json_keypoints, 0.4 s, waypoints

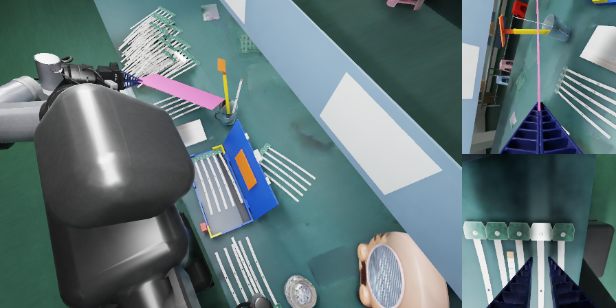R 132 -359 12, 0 -8 -100, -100 0 0, 25. L 120 539 272, 89 -12 -45, -46 -34 -82, 3. Camera 142 -192 969, 19 37 -91, 89 -46 0
{"right": {"points": [131.7, -350.3, 132.1, 154.4, -359.5, 12.5, 109.7, -359.4, 12.4]}, "left": {"points": [13.6, 553.2, 325.9, 114.6, 535.3, 262.5, 125.1, 543.0, 281.3]}}

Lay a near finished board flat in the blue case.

{"right": {"points": [130.7, -350.3, 131.3, 141.1, -359.4, 11.7, 121.1, -359.4, 11.6]}, "left": {"points": [13.3, 553.4, 325.6, 115.0, 536.1, 263.5, 124.2, 542.8, 279.9]}}
